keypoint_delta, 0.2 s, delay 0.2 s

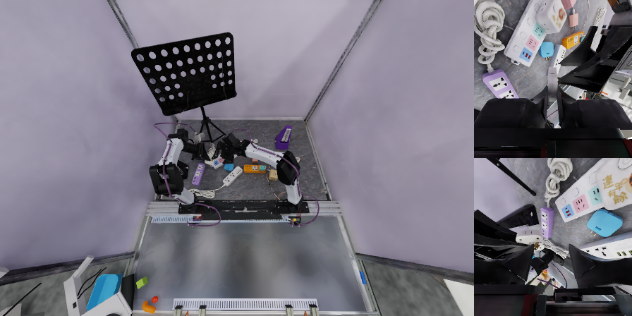R -124 792 426, -63 74 22, 75 66 -6, 79. L -188 770 420, 71 70 14, 71 -67 -22, 16. Camera 941, -1 88 48, 100 1 0

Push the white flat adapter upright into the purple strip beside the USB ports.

R512510499503504499497498500 L500500499489511503511490496
